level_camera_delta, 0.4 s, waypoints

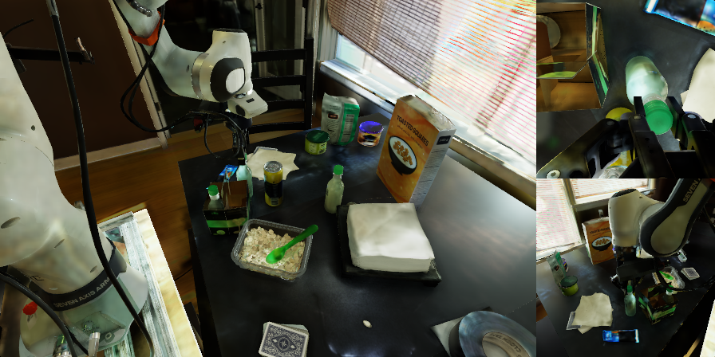R -96 474 648, -3 100 -2, 2 2 100, 25. Camera 625, -2 65 76, 100 4 0

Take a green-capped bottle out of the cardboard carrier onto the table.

R503500507502501497475
